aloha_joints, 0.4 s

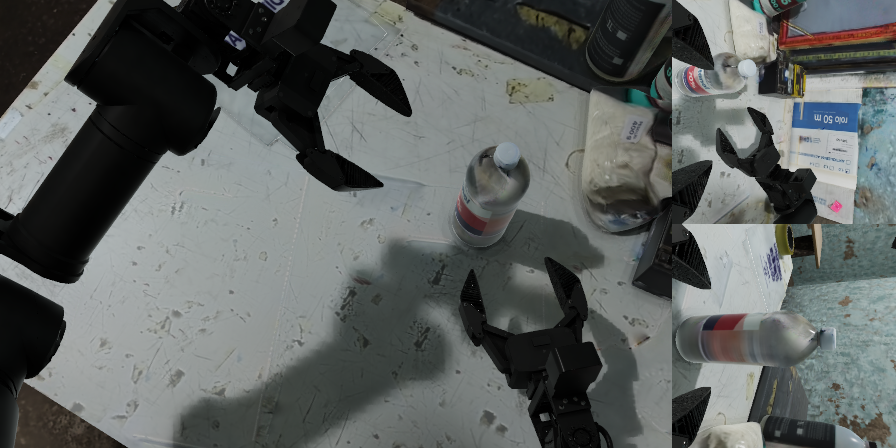R joints -10 -16 25 -87 -15 5 14, 572 -30 113, 79 58 -20, 59 -81 0, 92. L joints -48 33 -21 -84 6 33 -87, 557 130 305, 8 -84 -53, -100 -9 0, 87. Camera 169 13 1113, 33 16 -93, 44 -90 0
[-0.832, 0.575, -0.366, -1.460, 0.098, 0.574, -1.515, 0.94, -0.172, -0.280, 0.437, -1.519, -0.256, 0.094, 0.243, 1.00]

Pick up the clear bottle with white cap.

[-0.888, 0.561, -0.417, -1.387, 0.121, 0.533, -1.512, 0.94, -0.190, -0.275, 0.449, -1.493, -0.257, 0.086, 0.241, 1.00]
